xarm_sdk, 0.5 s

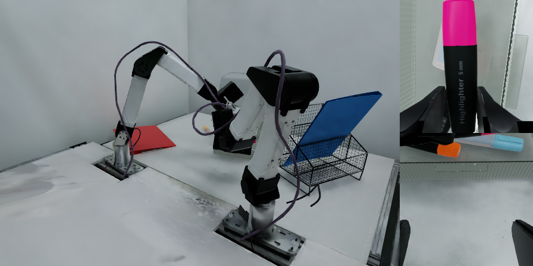R 233 -79 112, 92 29 -28, 30 -95 0, 83. L 353 -23 90, 46 -46 -76, -87 -39 -30, 23. Camera -548 -538 516, 72 58 -37, 63 -78 0
right.set_servo_cartesian([233.4, -78.6, 112.1, 179.3, -74.0, 18.4])
right.set_gripper_position(788)
left.set_servo_cartesian([352.7, -22.6, 89.9, -158.5, -35.2, -79.0])
left.set_gripper_position(220)

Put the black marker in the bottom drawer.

right.set_servo_cartesian([233.4, -78.5, 112.1, 179.4, -73.9, 18.3])
right.set_gripper_position(789)
left.set_servo_cartesian([370.3, -57.3, 78.1, -152.7, -35.3, -96.3])
left.set_gripper_position(78)
